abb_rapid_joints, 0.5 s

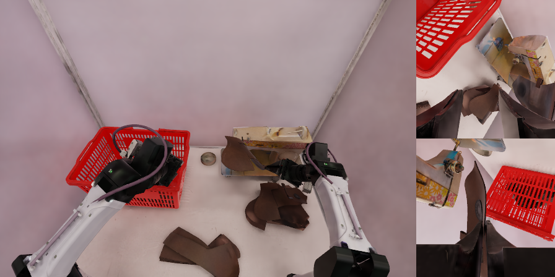R joints -13 86 84 -57 -29 107, 377 -275 257, 54 39 -75, -82 43 -37, 2. L joints -42 91 113 -65 -27 -85, 330 80 353, 78 -5 -63, 51 -53 68, 40. Camera -68 -22 878, 71 -2 -71, -3 -100 0
T_ROB_R: MoveAbsJ [-12.8,85.6,84.3,-57.4,-29.4,106.6], vmax, fine, tool0;
T_ROB_R: g_MoveTo 1.5;
T_ROB_L: MoveAbsJ [-42.0,90.8,112.5,-64.6,-26.7,-85.0], vmax, fine, tool0;
T_ROB_L: g_MoveTo 39.7;

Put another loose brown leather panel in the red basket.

T_ROB_R: MoveAbsJ [0.5,102.8,103.0,-58.1,-46.4,112.3], vmax, fine, tool0;
T_ROB_R: g_MoveTo 0.0;
T_ROB_L: MoveAbsJ [-72.8,88.4,102.6,-30.0,-62.2,-81.3], vmax, fine, tool0;
T_ROB_L: g_MoveTo 39.8;
